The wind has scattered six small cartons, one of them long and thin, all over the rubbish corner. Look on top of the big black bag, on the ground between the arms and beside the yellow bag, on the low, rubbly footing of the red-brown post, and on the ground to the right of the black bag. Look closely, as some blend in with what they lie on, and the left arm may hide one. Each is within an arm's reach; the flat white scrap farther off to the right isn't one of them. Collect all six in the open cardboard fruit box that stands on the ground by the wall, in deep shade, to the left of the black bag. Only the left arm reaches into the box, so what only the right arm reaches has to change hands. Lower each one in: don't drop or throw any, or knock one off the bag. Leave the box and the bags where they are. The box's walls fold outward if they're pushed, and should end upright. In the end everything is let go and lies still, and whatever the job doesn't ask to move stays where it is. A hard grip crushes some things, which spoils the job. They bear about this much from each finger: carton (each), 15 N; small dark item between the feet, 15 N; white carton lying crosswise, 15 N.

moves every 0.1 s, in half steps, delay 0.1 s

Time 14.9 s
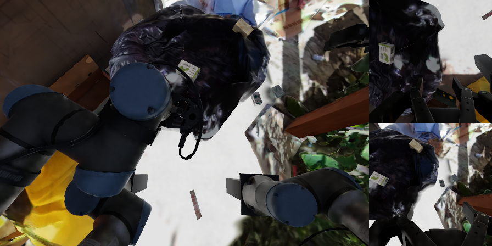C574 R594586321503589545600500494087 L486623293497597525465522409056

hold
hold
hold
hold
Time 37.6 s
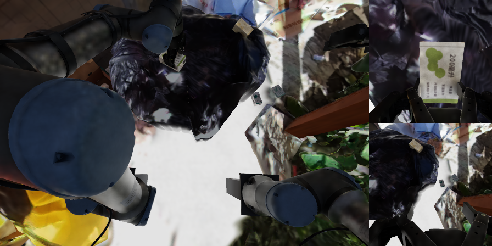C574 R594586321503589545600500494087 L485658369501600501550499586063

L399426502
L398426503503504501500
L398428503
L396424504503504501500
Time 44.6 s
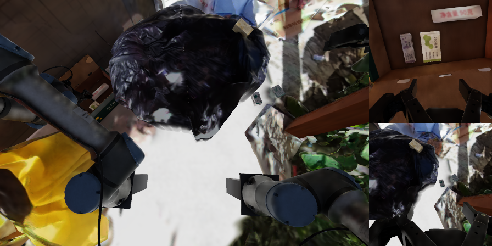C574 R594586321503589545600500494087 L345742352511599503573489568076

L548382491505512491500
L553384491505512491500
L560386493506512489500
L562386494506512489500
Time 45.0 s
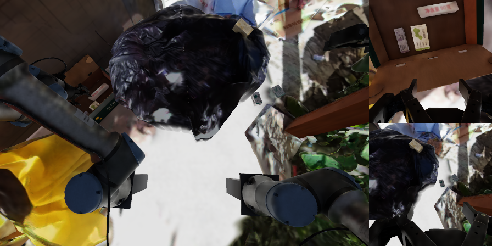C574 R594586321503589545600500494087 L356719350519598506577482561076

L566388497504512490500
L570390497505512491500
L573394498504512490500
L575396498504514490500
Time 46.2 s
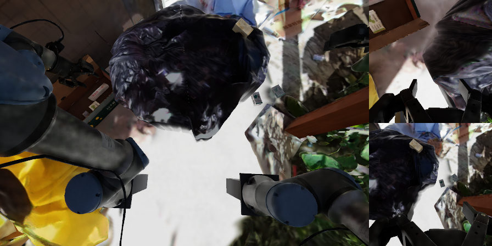C574 R594586321503589545600500494087 L397666349538592508583462541076

L558440504502508495500
L525474503
hold
hold
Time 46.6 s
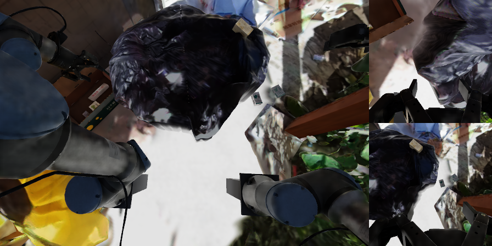C574 R594586321503589545600500494087 L404659350541591507584460537076

hold
R497500508
R490500528497492499500
R479504560497484497500
R467510594494476496500
R459520623494472496500
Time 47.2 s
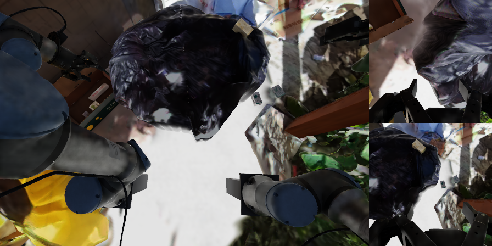C574 R591587330500590544600498502087 L404659350541591507584460537076

R455532648494466496500
R452550669493460494500
R454572683495456493500
R457594691496454495500
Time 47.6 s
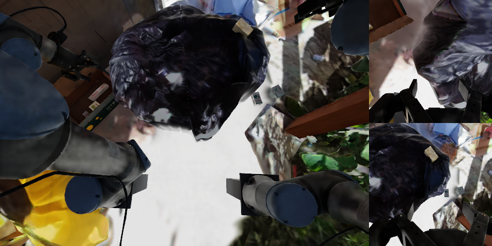C574 R582597364492592539595495530087 L404659350541591507584460537076

R462618693497454497500
R468636686497454499500
R474652675499454498500
R484660656501456497500
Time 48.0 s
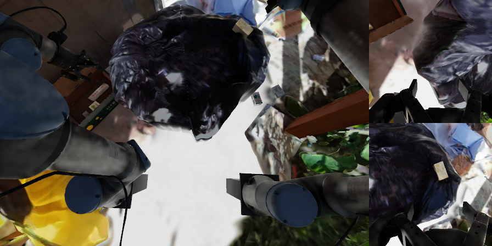C574 R577618393484592535584495553087 L404659350541591507584460537076

R489658636502460499500
R495650610502466499500
R497630588503472501500
R499604561502480499500
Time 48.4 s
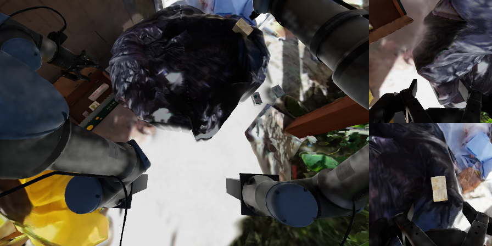C574 R575645415477592531570493571087 L404659350541591507584460537076

R500566537501488502500
R502530514
R502508504
hold
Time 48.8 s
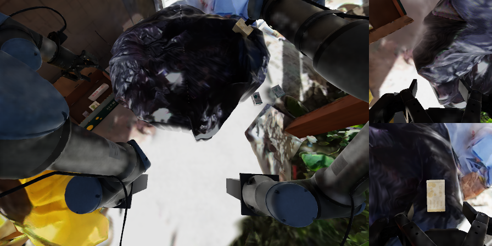C574 R575653419474592530566494575087 L404659350541591507584460537076

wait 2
R500540506
R500610511497498503500
R501640508497498503500
R501594502
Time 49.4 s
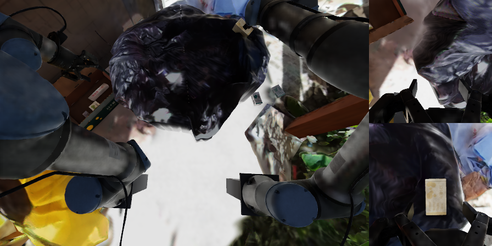C574 R575668421473592529566495575087 L404659350541591507584460537076

R500532500
hold
hold
hold
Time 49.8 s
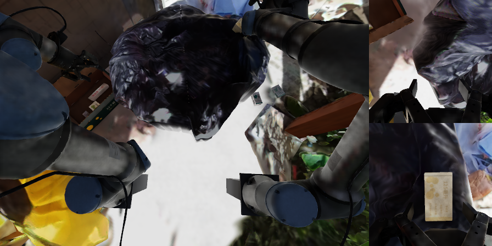C574 R575672421473592529566495575087 L404659350541591507584460537076

hold
R500500500500500500461
R500500500500500500461
R500500500500500500463
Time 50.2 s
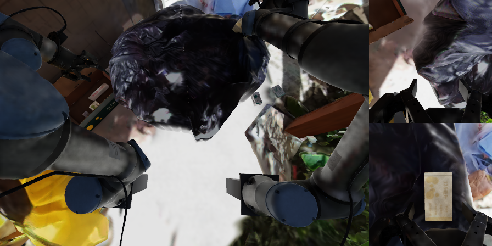C574 R575672421473592529566495575069 L404659350541591507584460537076

R500500500500500500479
R500500500500500500494
hold
hold
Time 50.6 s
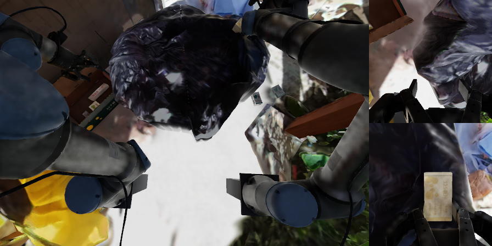C574 R575672421473592529566495575048 L404659350541591507584460537076

hold
R495466493 L529468501502504495500
R490434487 L558434504504508490500
R470406465494506507500 L585410506506512489500
R453404448491514515500 L590412509506512489500
R435410427485522521500 L589418507505512491500
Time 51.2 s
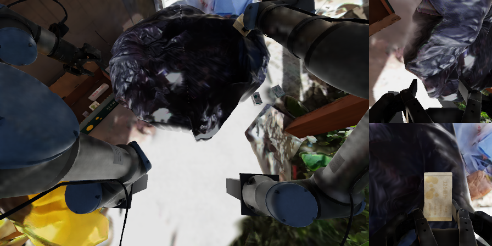C574 R571659416470592527568501573048 L417646351547588507583454531076

R431414422485524521500 L585422508504512490500
R427418417483524522500 L583426507503512492500
R427420417483522522500 L583428507505510491500
R426422416483524522500 L585428508505510491500
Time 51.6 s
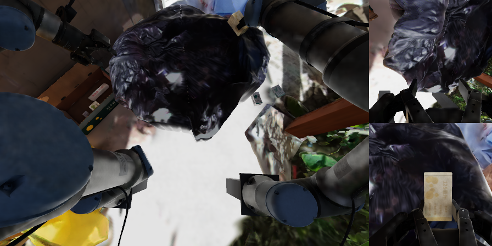C574 R558645401462590523577518561048 L433632352552585505582448524076

R427422417483524522500 L587428507504510490500
R426422416483524522500 L588428509503512490500
R429422417483524522500 L587428507505510491500
R428422415483524522500 L590428509505510491500
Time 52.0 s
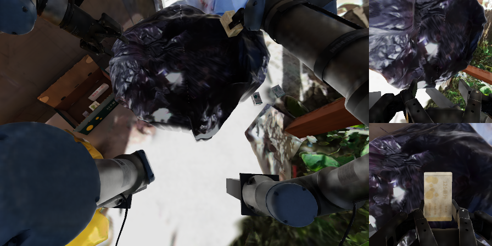C574 R545632387453586519582535545048 L449619353557582504580443517076

R429422417483524522500 L593428510504510490500
R426422416483524522500 L595428511504512490500
R427422417483524522500 L597428510504512490500
R427422417483524522500 L599428509504512490500
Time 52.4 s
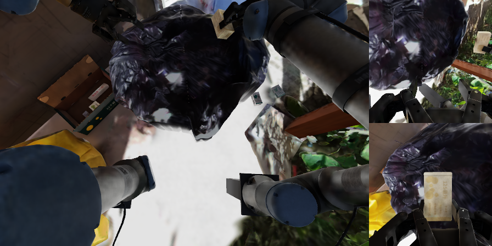C574 R530617370443580518582552525048 L468604355563577502577437508076

R429422417483524522500 L600428511503512490500
R429420417483524522500 L602428512504512490500
R429420417483524522500 L605428513504512490500
R430420419483524522500 L607428512504512490500
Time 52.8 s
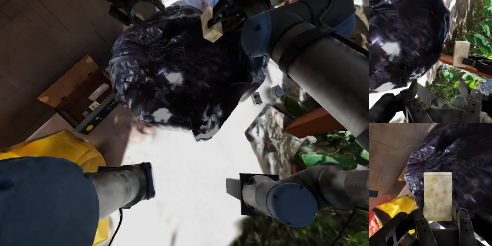C574 R519605357436575519577563509048 L485593357568574499574432501076

R430422419483524522500 L607428512504512490500
R457448448491514515500 L566454508501508493500
R481476475496506506500 L528480504
R501498497
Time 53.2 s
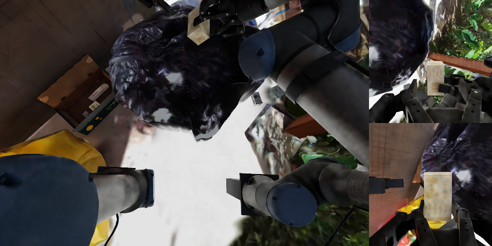C574 R510595347431570520571571496048 L498584358571571496570429496076

hold
R501496497
R501496497
hold
hold
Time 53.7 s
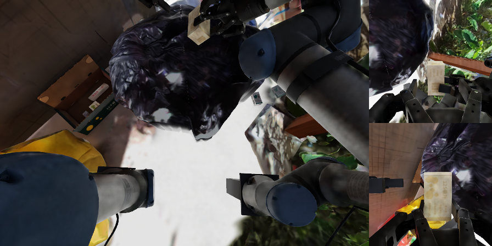C574 R510595347431570520571571496048 L498584358571571496570429496076

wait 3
L516516502
L551550503
L584582500
L580576495
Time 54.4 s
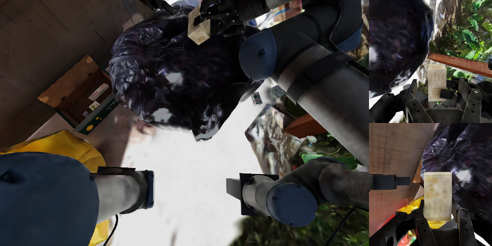C574 R510595347431570520571571496048 L505591359571571497570429497076

L543542495
L514512497
hold
hold
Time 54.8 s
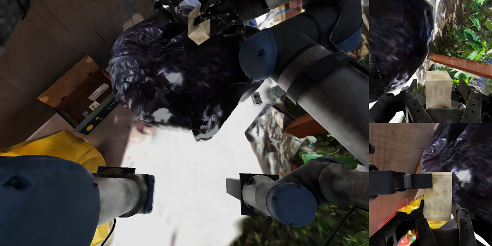C574 R510595347431570520571571496048 L510596358571571497570429497076

hold
L502502499498500501469
L502502499498500501469
L500500500498500501470
L500498500500500500484
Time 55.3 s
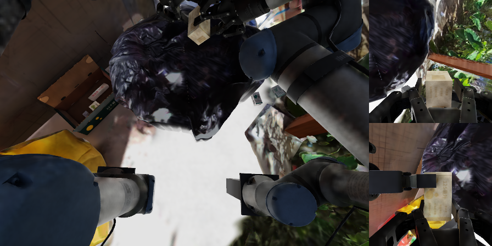C574 R510595347431570520571571496048 L511596358571571496571429497046

hold
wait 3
L500500500500500500506
L500500500500500500506
L500500500500500500496
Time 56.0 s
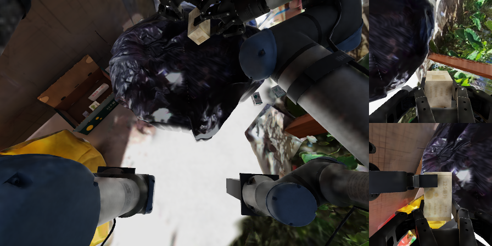C574 R510595347431570520571571496048 L511596358571571496571429497050

L500500500500500500493
L500500500500500500493
hold
hold
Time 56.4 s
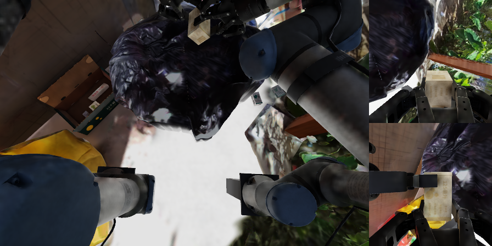C574 R510595347431570520571571496048 L511596358571571496571429497044

hold
R500500500501500502524
R500502500501500502524
R504498498500500500522
R508492499500500500509
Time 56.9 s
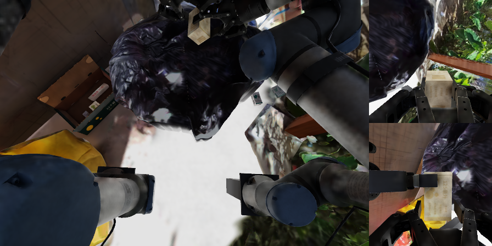C574 R510595347431570520571571496072 L511596358571571496571429497044

R536464492
R559438485
R579416476
R581414476
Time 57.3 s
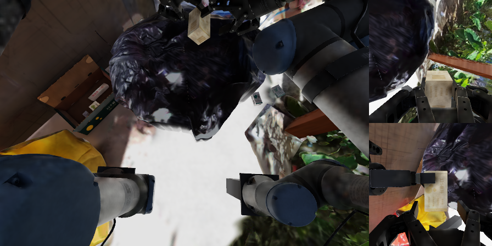C574 R519587344431570520570571496072 L511596358571571496571429497044

R556440484
R527470493
R504494498
R502494499
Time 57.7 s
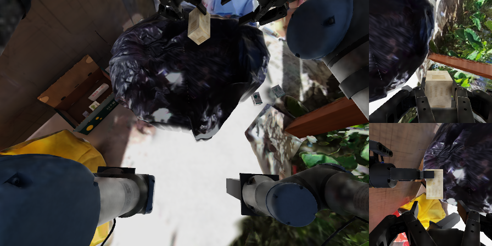C574 R526579342431570520570571496072 L511596358571571496571429497044

R502496499
hold
hold
hold
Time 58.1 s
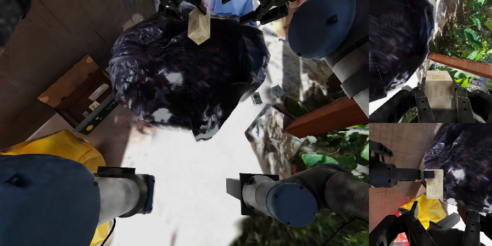C574 R526579342431569520570571496072 L511596358570571496571429497044

hold
L486508508503500503500
L446534533507500512500
L387570566514504524500
L325602589518506538500
L274620597519512546500
L237628591516514554500
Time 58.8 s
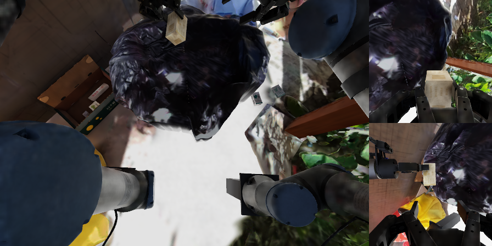C574 R526579342431569520570571496072 L477615374551586502586450486044

L322582556508510536500
L311578541504512535500
L284582528501516539500
L309570524500514532500
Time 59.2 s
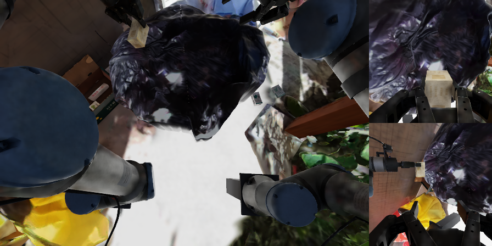C574 R526579342431569520570571496072 L444629381531595501593470478044

L326558509497512529500
L331554498494512528500
L302560492491516532500
L375536491493510520500
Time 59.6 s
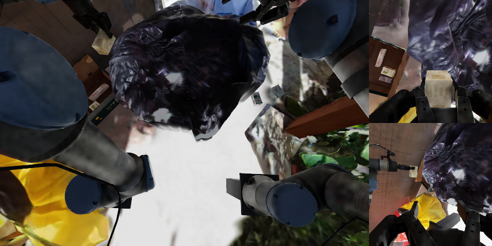C574 R526579342431569520570571496072 L408641381511599495595488470044

L445516497495504509500
L485504500
hold
hold
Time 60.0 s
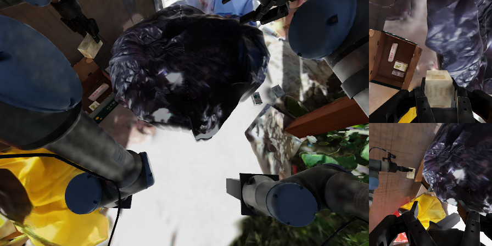C574 R526579342431569520570571496072 L404642381508599494595490470044

hold
L492508506
L468532522502504499500
L432566545503508501500
L392604564504510500500
L358640571503512503500
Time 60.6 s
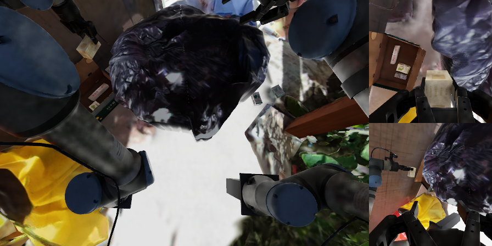C574 R526579342431569520570571496072 L394652387508600495593491466044

L331676567505514502500
L312708558503518503500
L299736537503518503500
L369658517503512503500
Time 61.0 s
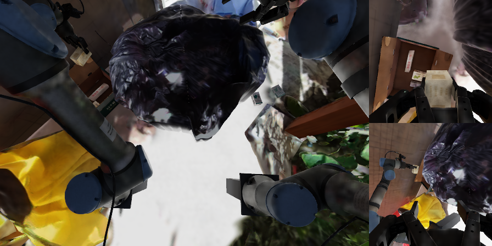C574 R526579342431569520570571496072 L357692398506600497589494455044

L371672497503512503500
L358702480503514503500
L375678480501512502500
L388678464502512504500
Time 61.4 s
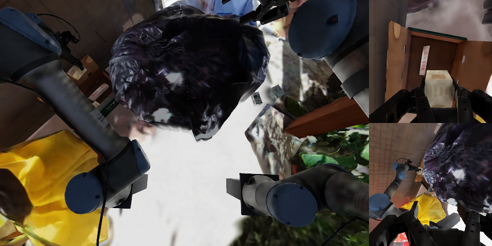C574 R526579342431569520570571496072 L335724396504600498586496448044

L387698445502514504500
L401676448502512504500
L421662439501510502500
L427668428502512504500
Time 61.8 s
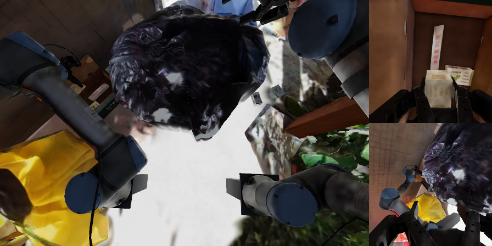C574 R526579342431569520570571496072 L321750388502600499582498443044

L416714400502514504500
L441676410502512504500
L463632426501508502500
L479580454499506503500
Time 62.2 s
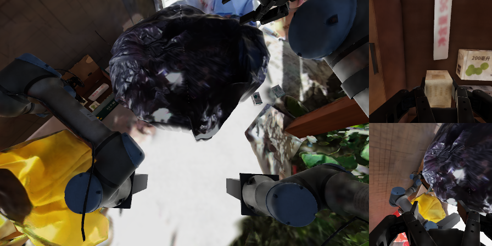C574 R526579342431569520570571496072 L308786370500600500577500437044

L492534480
L496508495
hold
hold
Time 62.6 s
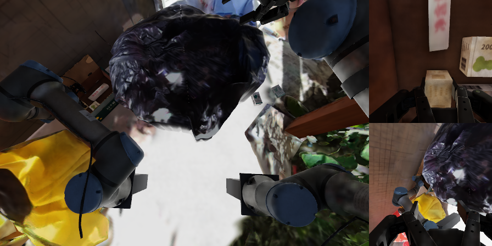C574 R526579342431569520570571496072 L308788369499600499577500436044

hold
L500502500500500500513
L500502500500500500513
L500502500500500500513
hold
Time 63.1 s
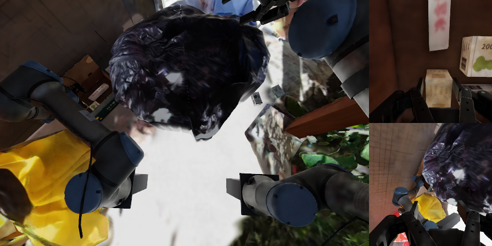C574 R526579342431569520570571496072 L308788369499600499577500436057

L507460495
L511420489
L510426492
L499466498
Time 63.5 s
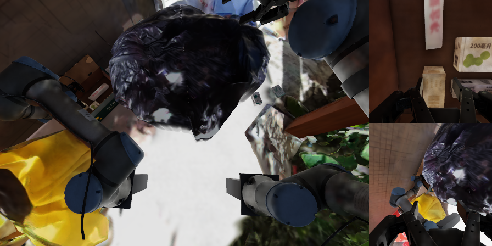C574 R526579342431569520570571496072 L309778367499600499577500436057

hold
hold
hold
hold
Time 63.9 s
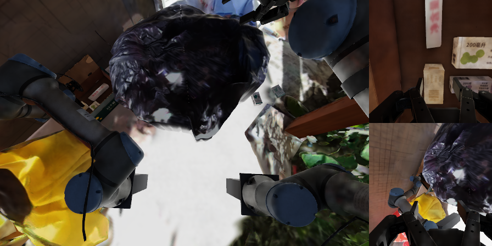C574 R527579342431569521570571496072 L309778367499600499577500436057

R511522515500502496500
R546580555503506486500
R605666604504512472500
R672750630501516461500
R629684588499510472500
